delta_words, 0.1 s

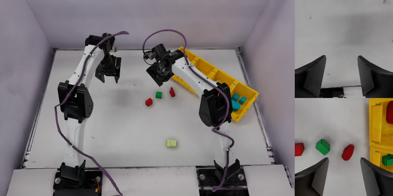R 90 838 602, -11 90 43, 75 -21 63, 58. L -173 821 585, 4 98 18, 100 -3 -4, 60. Camera 952, 1 86 51, 100 -1 0

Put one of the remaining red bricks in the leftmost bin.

R left 56 down 9 near 69 tipnear 11 tipleft 8 L up 3 away 1 tipaway 1 tipright 1 open 1
